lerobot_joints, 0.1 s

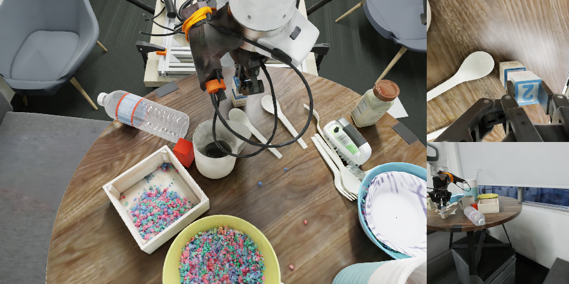R joints 6 -27 -4 -143 -3 105 -99, 348 1 67, -19 -2 -98, -95 -23 19, 32. Camera 727 -50 535, -45 -1 -89, -2 100 0
{"j1.pos": 6.1, "j2.pos": -27.5, "j3.pos": -4.1, "j4.pos": -142.8, "j5.pos": -3.4, "j6.pos": 105.2, "j7.pos": -99.0, "grip.pos": 36}

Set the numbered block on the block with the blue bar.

{"j1.pos": 5.9, "j2.pos": -26.4, "j3.pos": -4.6, "j4.pos": -142.9, "j5.pos": -3.4, "j6.pos": 106.1, "j7.pos": -99.4, "grip.pos": 0}
